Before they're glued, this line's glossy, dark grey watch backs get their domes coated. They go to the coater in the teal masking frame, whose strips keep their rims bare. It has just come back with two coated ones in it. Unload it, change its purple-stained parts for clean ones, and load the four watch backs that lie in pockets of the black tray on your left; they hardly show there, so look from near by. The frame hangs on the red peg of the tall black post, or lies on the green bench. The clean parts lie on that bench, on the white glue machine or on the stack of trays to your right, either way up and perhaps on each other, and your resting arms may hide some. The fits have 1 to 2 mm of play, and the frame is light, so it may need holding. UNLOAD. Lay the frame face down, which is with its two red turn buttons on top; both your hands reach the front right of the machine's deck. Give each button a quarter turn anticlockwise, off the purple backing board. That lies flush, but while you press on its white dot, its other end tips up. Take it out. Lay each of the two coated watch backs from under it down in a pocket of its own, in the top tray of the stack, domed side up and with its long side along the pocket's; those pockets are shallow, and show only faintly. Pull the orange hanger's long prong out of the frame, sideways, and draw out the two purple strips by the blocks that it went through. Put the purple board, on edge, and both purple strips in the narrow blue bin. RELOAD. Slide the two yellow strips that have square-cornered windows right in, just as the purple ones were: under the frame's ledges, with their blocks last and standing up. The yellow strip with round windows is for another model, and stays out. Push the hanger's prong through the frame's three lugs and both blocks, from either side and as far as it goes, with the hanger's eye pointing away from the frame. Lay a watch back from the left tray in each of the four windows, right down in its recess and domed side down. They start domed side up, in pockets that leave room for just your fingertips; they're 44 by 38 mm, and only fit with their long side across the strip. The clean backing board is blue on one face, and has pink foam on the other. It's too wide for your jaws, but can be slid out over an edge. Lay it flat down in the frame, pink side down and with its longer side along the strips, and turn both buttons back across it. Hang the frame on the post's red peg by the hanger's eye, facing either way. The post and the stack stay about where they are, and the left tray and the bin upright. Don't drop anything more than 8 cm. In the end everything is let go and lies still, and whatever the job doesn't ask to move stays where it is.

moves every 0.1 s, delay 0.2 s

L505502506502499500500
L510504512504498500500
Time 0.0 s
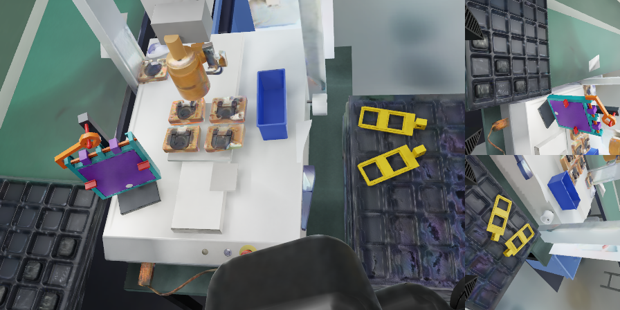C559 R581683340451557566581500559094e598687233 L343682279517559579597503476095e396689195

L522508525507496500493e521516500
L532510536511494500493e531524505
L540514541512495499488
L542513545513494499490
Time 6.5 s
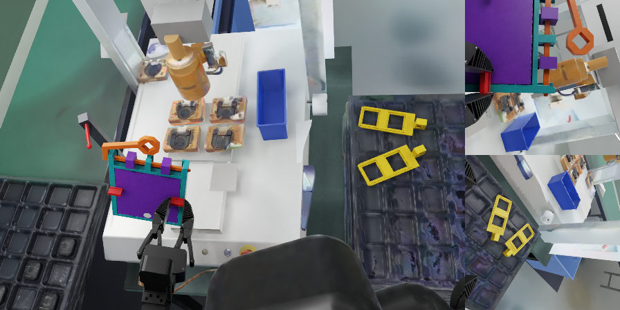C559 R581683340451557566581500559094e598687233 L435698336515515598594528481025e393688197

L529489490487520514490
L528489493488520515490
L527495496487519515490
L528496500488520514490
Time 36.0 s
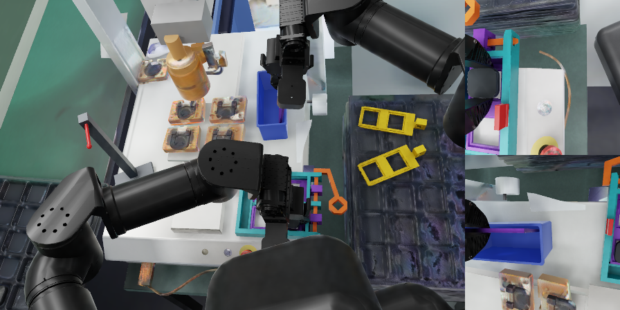C559 R488701401487597521401485505006e556640336 L486731336507599513401505514037e407651300

R500499501500500500506 L499502500
L499502500
L499502500
L499502500
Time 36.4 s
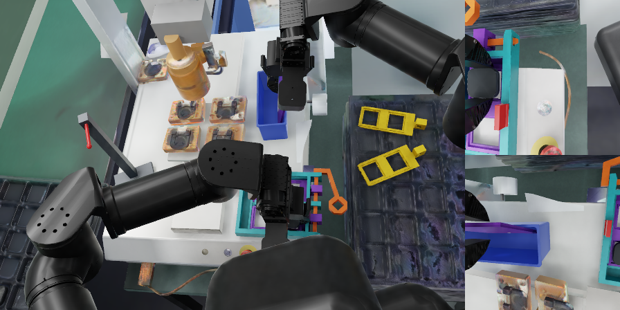C559 R488702401487597521401486505021e556640336 L486731336507599513401505514037e407651300

L499502500
L499494500
L498486500
L502472500498497492490
L506463501497495484490
L507470502496492477490
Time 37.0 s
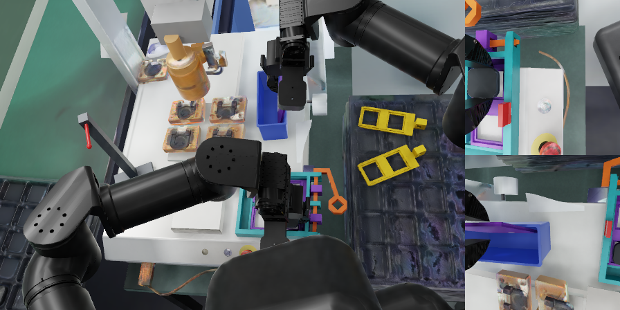C559 R488702401487597521401486505021e556640336 L486728335509599512401507512037e405650299

L510479501494491472490e468523474
R501492498 L509485499493491470490e471531471
R502484496 L510485498492491469490
R506475485502494505500 L509485498492490470490
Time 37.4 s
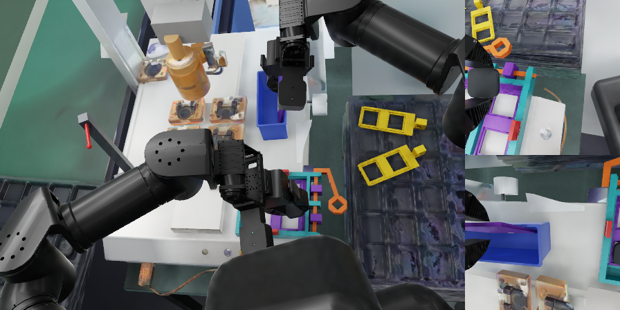C559 R488702401487597521401486505021e558640336 L490716336542590508409542500037e393654292

R510471474504489509500 L508486499492490471490
R514481463506482513507 L508486498492491471490
R512493454507475517507 L508486500493490471490e493531473
R517500452507474517511 L507487500492490471490e498534473
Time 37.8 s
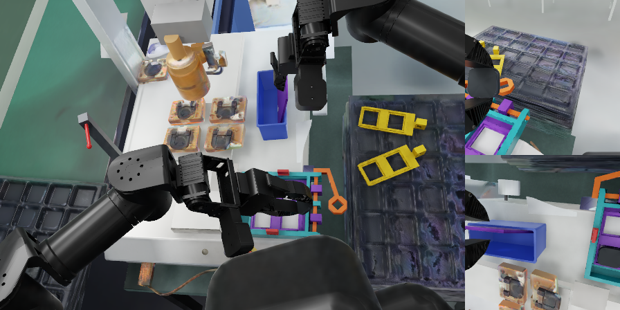C559 R491693393476594523403477492022e570639333 L495709335577564507438577483037e385664280

R517498452507475517508e549518470 L508487499492491470490
R517497452507475517511e543518468 L507487500492490470490
R516498452507475518508 L507488499492490471490
R516497454507476517511 L507488499492491471490
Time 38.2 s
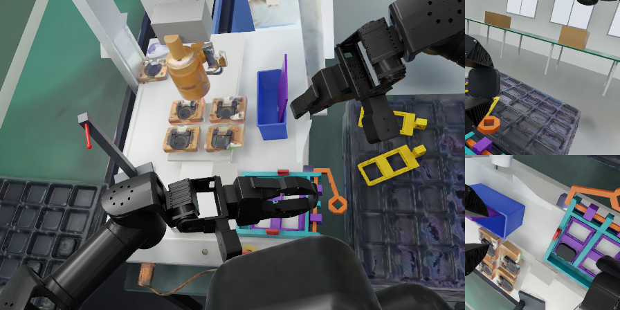C559 R497691374444581517423456454033e593643321 L499702336596525515481593469037e384676271

R511499471504486509508 L505494499495495483490
R510499472504486509505 L505495499495495483490e515524487
R506498478503488508500 L502492501497496487490e512518490
R512500470504485510511 L505496498495496485490
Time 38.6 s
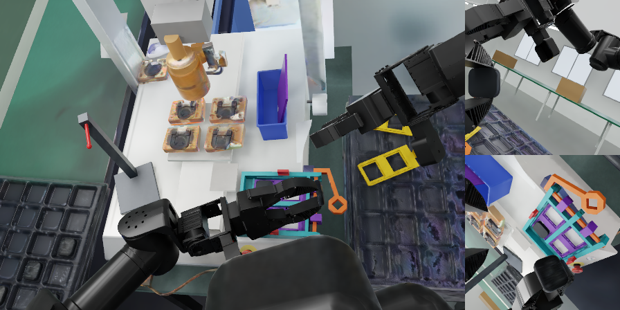C559 R503690359425566504450448431044e606646309 L502697335597493525517590460037e388686265

R513497458507478516511 L504486503495492477490
R515502452507477515509 L506493498495494481490
R510504454505478514500 L504498498496497489490
R496509470502488508500 L501498501498498495490
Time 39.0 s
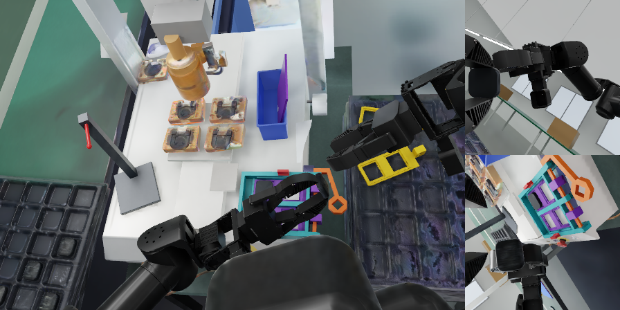C559 R507689348416553490476448418052e613644300 L503692336590471533541581458037e394693261

R484513486
R483508492
R488504494 L499498501
R494502497
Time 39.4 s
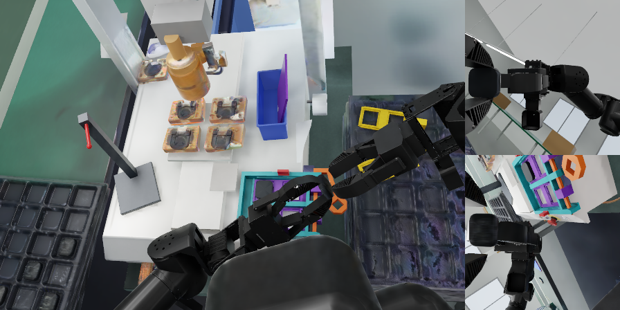C559 R506692336413544477498450413056e615643295 L505692335586464536550575456037e397696259

R498501498
hold
hold
hold
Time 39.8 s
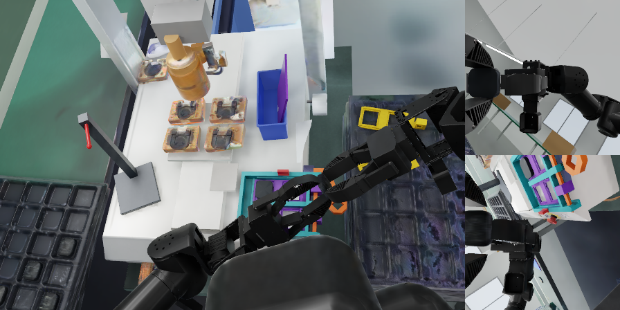C559 R503693335413543476499450413056e615645296 L504692335586464536550575456037e397696259

R499500499500500500460
R499500499500500500460
R500499499500500500460
R499499498500499500460
R499499498500499500460
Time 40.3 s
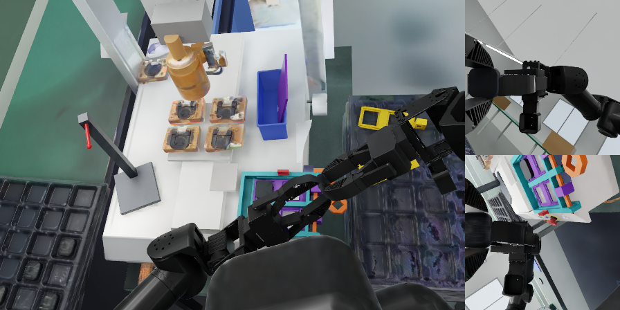C559 R503693335413544477498450413042e615645296 L504692335586464536550575456037e397696259

R499499498500499500460
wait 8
L500501500500500500514
L500501500500500500513
L500501500500500500511
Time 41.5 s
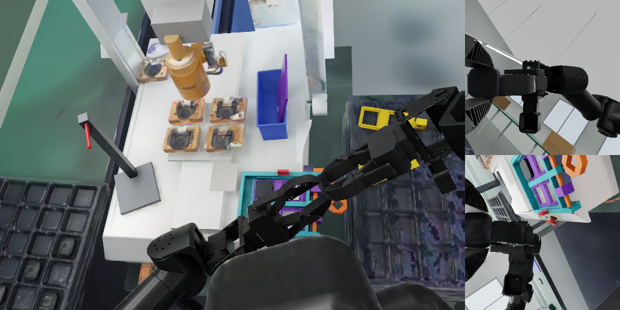C559 R503693335413544477498451413042e615645296 L504692335586464536550575456037e397696259

R501500502
R501500502
R501500502
R501500502
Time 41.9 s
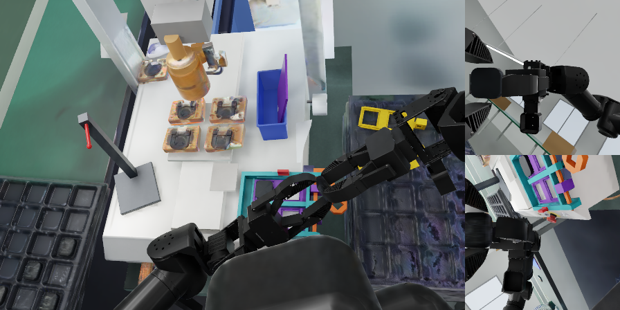C559 R502693334413544476499450413042e614645296 L504692335586464537550575457049e397696259

hold
L493503497
L486506494
R503506498501500497490 L478514497491495502500
R506512495503499493490 L474518500483491503500
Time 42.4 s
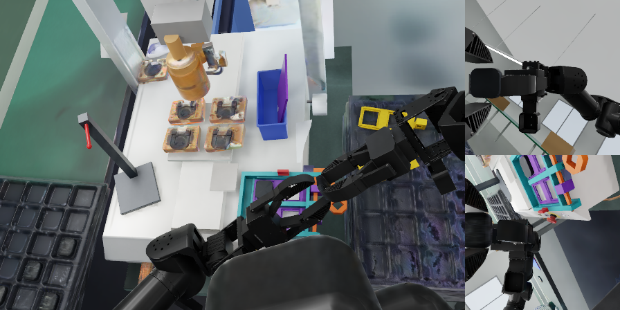C559 R503693334413544476499450413042e615645296 L503692334586463536550575457049e396696258

R513525489507497485490 L481517501477488503500
R518535484511496478490 L488514506474485503500
R520539480512496475490 L492511504473486502500e488496467
R520541478512495474490 L492511505472486503500e494498474
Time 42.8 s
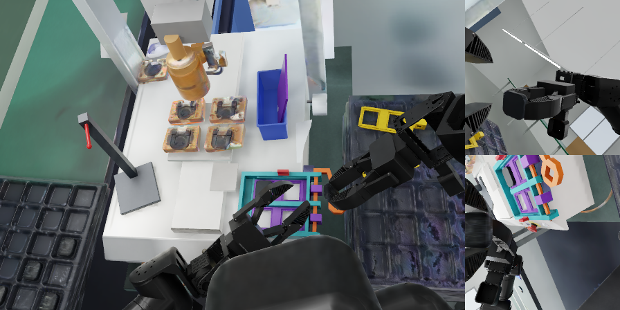C559 R507701332423560478493458410042e614644297 L493700337579480558555564446049e387693247

R520542477513494473490 L491511506473485503500
R520542477513493473490 L491509506474485503500
R520542476512493473490 L491509507473485503500
R521543476512494473490 L492507507474486502500
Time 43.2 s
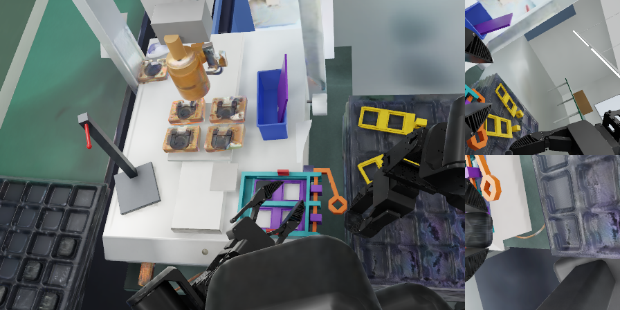C559 R516717326450586488485478404042e612646300 L489706341566509575564545438049e384692238

R518543480510495476490 L491505510475486503500
R520548482510495476490e459525529 L489506512475485504500e565534535
R514542487506496483490e471517519 L489504513475484503500e590534540
R509533493503497491490e484510509 L488509512473483502500e562506557
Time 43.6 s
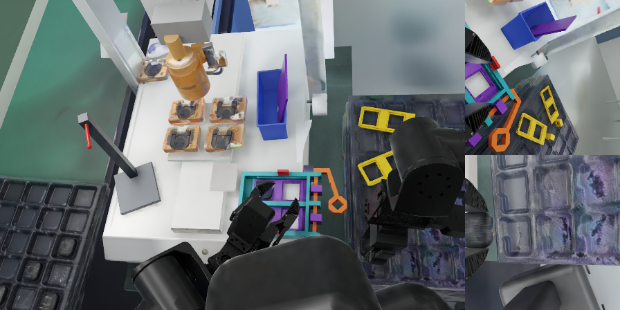C559 R525735318486599503487501401042e599658313 L484714344544549575578521441049e397700247

R503515496 L488511512471483502500e523479565
R500503499 L481515515466481505500e495459573
R500500498 L479515516460478506500e470433583
Re499487506 L472518516454475508500e463413587
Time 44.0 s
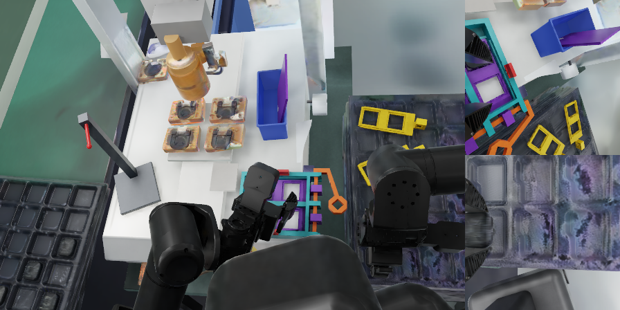C559 R528745316497600507490507401042e593661317 L483718347531569565587508451049e415703263

Re499485507 L460523517452472512500e469407581
L453523519454472514500e484411569
L458516518467477513500e495432547
L471507516484486509500e502458526
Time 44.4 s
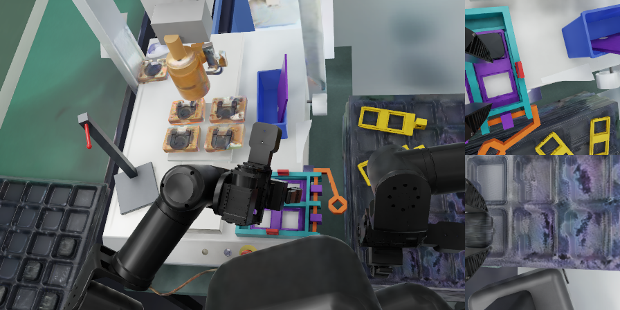C559 R528745315497600507490507401042e593658318 L482723349520592533594490468049e409685284

Re498488506 L491502506495496504500
Re498489505 L499501502
L501500500
hold
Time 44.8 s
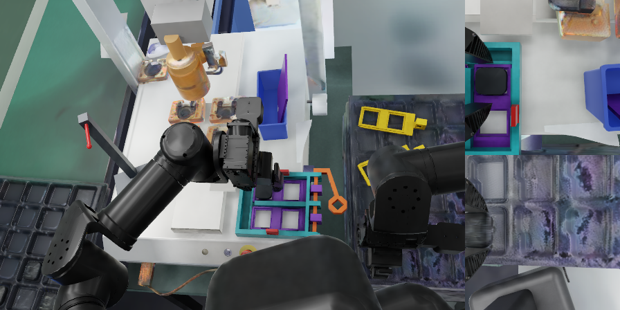C559 R527745315497600507490506401042e593657319 L473727354506599513599495487049e408669295

hold
hold
hold
hold
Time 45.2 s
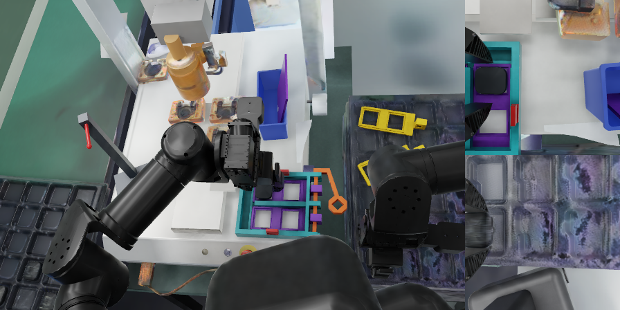C559 R528745315497600507490507401042e593656319 L473727354506599513599496487049e408669295

hold
hold
R500505500 L499508501
R500510500499499500490 L498516501501499501500
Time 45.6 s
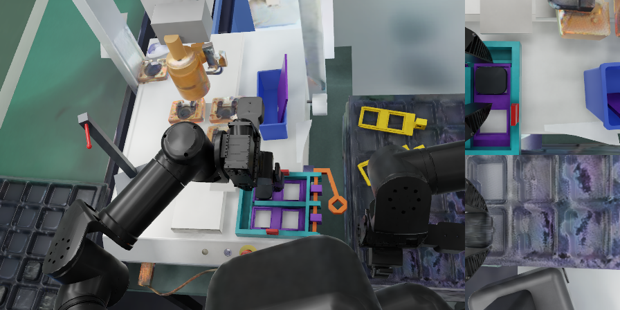C559 R528745315497600507490507401042e592656319 L473727354506599513599496487049e408669295

R501511498 L498517500
R501510499 L501514499e497489504
R500507499e496495505 L500508500499500500460e494482506
R500505499e495492506 L495501502500500502460
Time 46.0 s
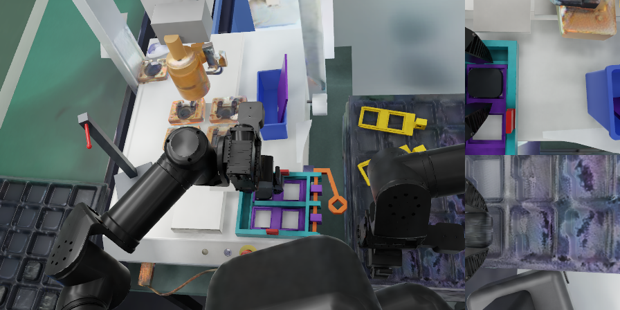C559 R528748315497600506491506401042e592657319 L473731354505599514599496487049e409670295

R501502502 L498500501501500501462
L499501500500500501464
L499501500500500500464e499496501
L500500500500500500464
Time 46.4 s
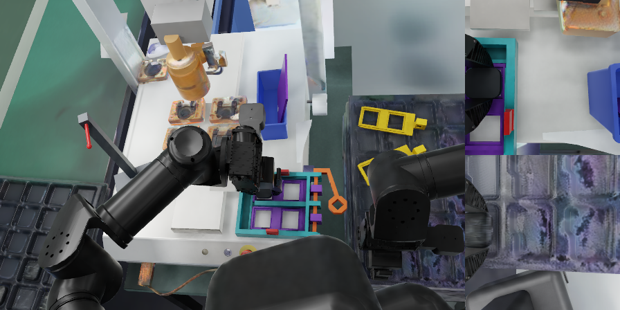C559 R528750315497600506491506401042e592655320 L473733354505599514599496487037e407666296

L499500500
hold
hold
hold
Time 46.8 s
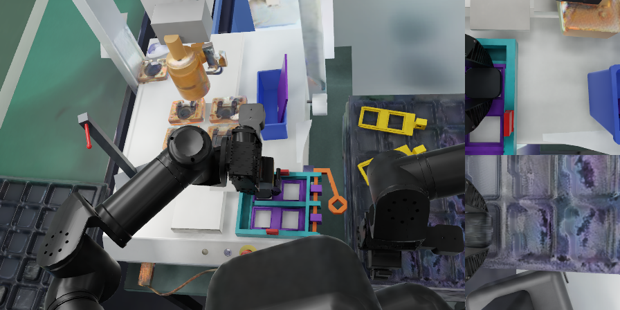C559 R528750315497600506491506401042e592655320 L473733354505599514599496487037e407665296

R500500500500500500514
R500500500500500500508
R500500500500500500506
hold
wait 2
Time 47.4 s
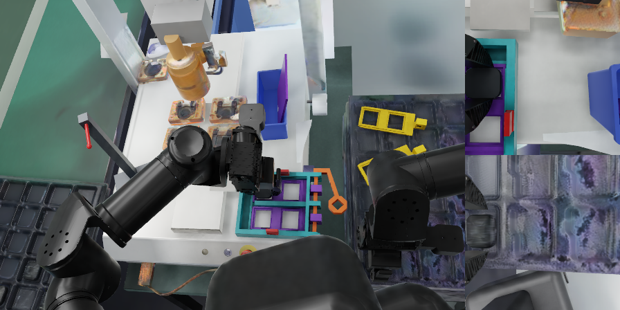C559 R528750315497600506491506401049e592655320 L473733354505599514599497487037e407665296

hold
R500492500 L500492500
R500484499 L500484500
R498472504495506503500 L505471499506502494490
R495464507488512506500 L511462497511504487490e468485487
R493465516485518508507 L516468493515506480490e460497475
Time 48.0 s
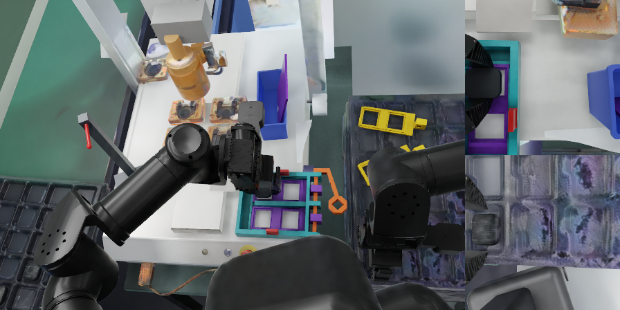C559 R528746314496600503489502401049e593653320 L473728354507599515599495487037e405664295

R491469518482521509507 L517476491519508478490
R491471518480522510505 L520483485518508476490
R492471518480522510500 L521483484518508475490
R493471518480522509500e506490495 L520482485518508475490
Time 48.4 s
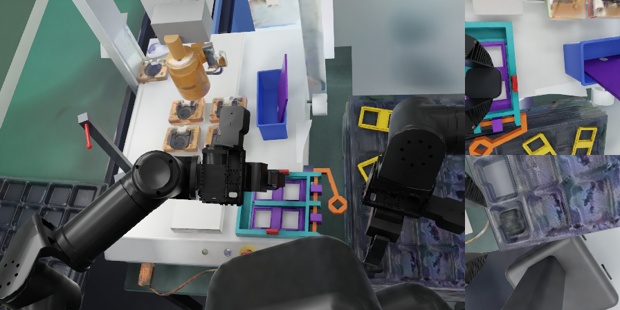C559 R524732317482596479466474410055e598646317 L480716352537586535592471474037e390665284

R492472517480522509500e504491497 L519483484518508476490
R493473517480522509500 L519484484518508476490
R494473516480521509500 L519485484517508476490
R494473516479521509500 L518486485517507476490e504529463
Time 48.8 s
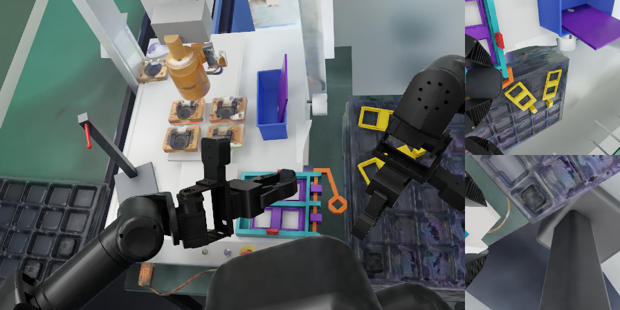C559 R519719323458582460448442437055e600643315 L489707347569553549572451451037e380674266

R493473516479522510500 L518486485517507475490e512533468
R494474516479522509500 L518488486516507475490
R495475514479521509500 L517488488516507476490
R495476514479521509500 L517490488516506477490
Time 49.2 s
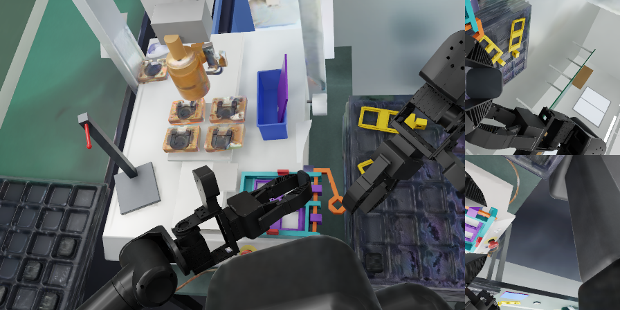C559 R515706329433559454445420477055e602643314 L497698341587509548544446428037e382685252

R495476515478521508500 L516491490515505478490
R493480512480519507500 L511496493509504485490
R490483509482517507500 L507500498505502492490
R484494498490509504500 L502500500503501496490
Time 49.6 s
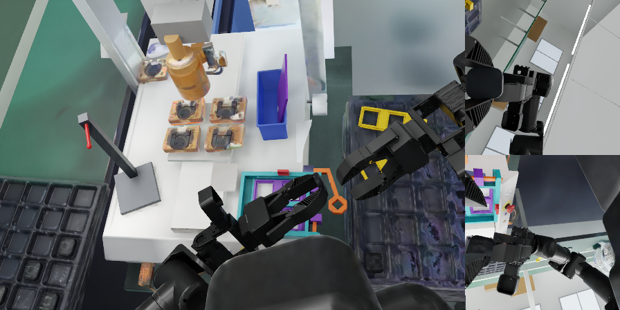C559 R511694335413534464457412520055e604644311 L504692335588469536519455413037e394697250

R480505491497502501500 Le506505497
R483503490
R489503493
R495502496
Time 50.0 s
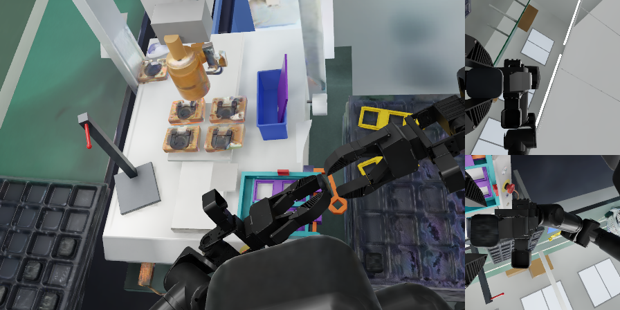C559 R504692336408525471465413536055e607645308 L505692335587463533515457411037e398700250

R499500497
hold
hold
hold
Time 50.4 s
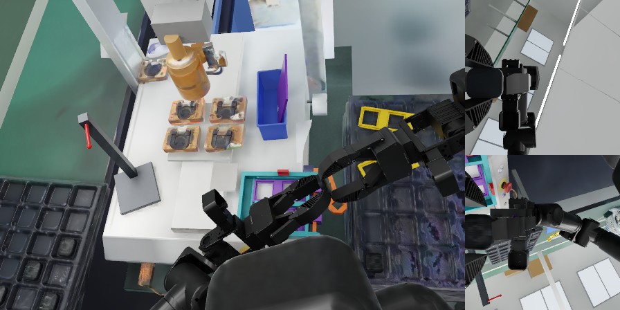C559 R502693335408525471465413536055e606645309 L505692335587463533516457411037e398701250

R500500499500500500460
R500500499500500500460
R500500499500500500460
R500501499500500500460
R500501499500500500460
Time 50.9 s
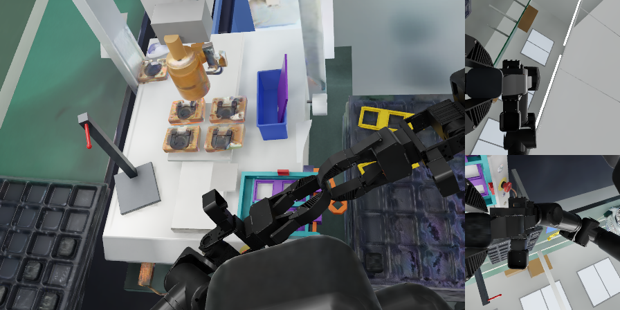C559 R502692334408525471465413536043e606645309 L505692335587463533516457411037e399701249

R500501499500500500460
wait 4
L500499501500500500514
L500499501500500500513
L500499500500500500511
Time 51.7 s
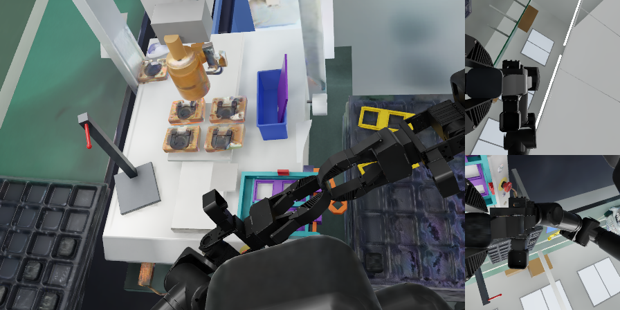C559 R503692334407525471466413536043e606645309 L505692335587463533516457411037e399701249

L500500500500500500505
hold
hold
hold
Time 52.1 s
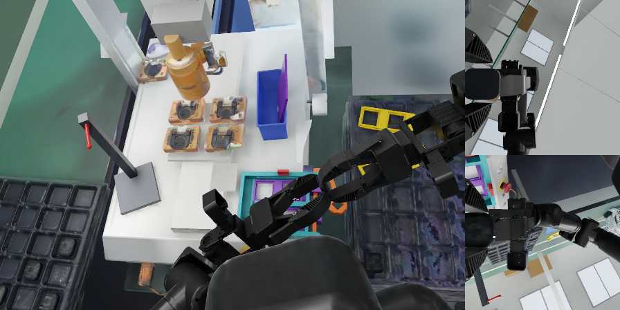C559 R503693334408525471465413536043e606645309 L505692335587463533516457411049e398701249

hold
L493503497
L485507494
R505503501499502497490 L479516496502503510500
R509507500497505494490 L477524498505507520500
R519515498495512489490 L480522505508510527494
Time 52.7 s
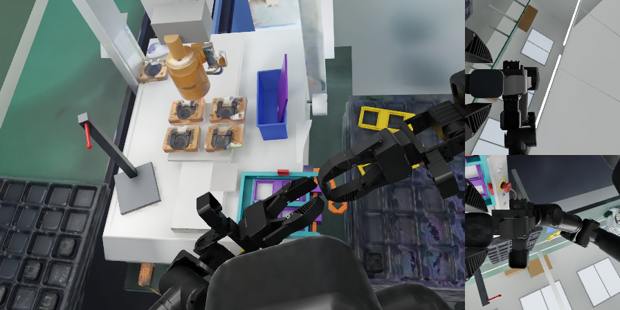C559 R503693334408526471465414536043e607645307 L501694334588465532516458411049e396699249

R527521496493517484490 L488520509508512529494
R532523494491519482490 L490517511509513530491e488476528
R532524492490520482490 L490519511509512530493e494478529
R533525492490521481490 L489517513509511529491
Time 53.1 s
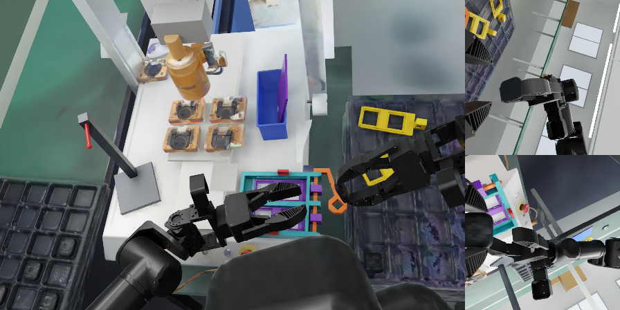C559 R512701335410542487458425551043e616642293 L494705335599500515515473405044e386688256

R533524492490521481490 L491518511509513530493
R532523493490521481490 L491519511509513530491
R532524493490521480490e504485470 L491519512508512530493
R532524493491520480490e501484480 L490519510507512529490
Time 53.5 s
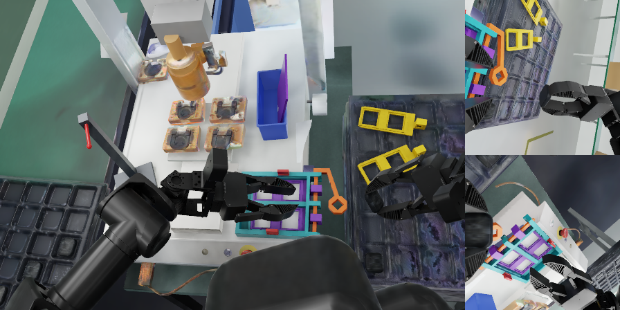C559 R528713333426567506460448575043e623639272 L490714339591542500505489401034e385678269

R533525492491519480490 L491517510508512528492e517481531
R533525493490520481490 L493513508506508520495e514489521
R532524493490521481490 L498507503503505511500
R532524493490520480490 L497505501501502506500
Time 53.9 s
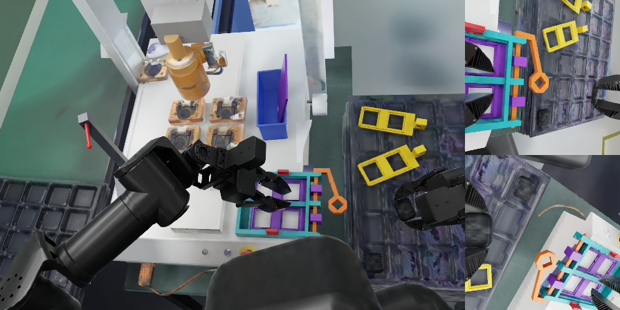C559 R544724332453587515475471592043e624635265 L485722343565575493491499400024e390669282

R531525493490519480490
R528527495492518482490
R525529497493516484490
R514525499496508491490
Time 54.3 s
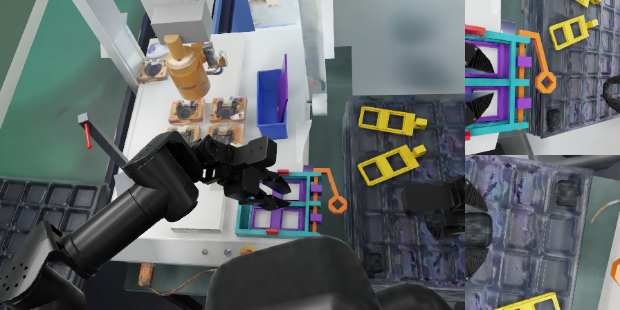C559 R559736330486598510500489599043e622638275 L485724344560580493488500401023e392667285

R503519504
R500511500
R500504499
hold
